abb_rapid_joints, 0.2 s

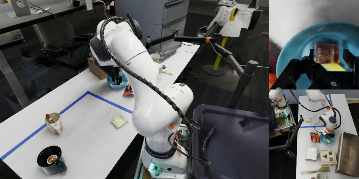R joints -32 50 -24 -94 28 138 55, 547 401 29, 1 0 -100, 58 81 1, 64. Camera -412 -4 797, 75 20 -63, 26 -97 0
MoveAbsJ [-32.1,49.7,-24.4,-93.9,28.3,138.2,55.2], vmax, fine, tool0;
g_MoveTo 64.1;

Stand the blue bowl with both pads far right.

MoveAbsJ [-30.6,46.0,-26.1,-94.3,25.6,134.1,55.3], vmax, fine, tool0;
g_MoveTo 60.2;
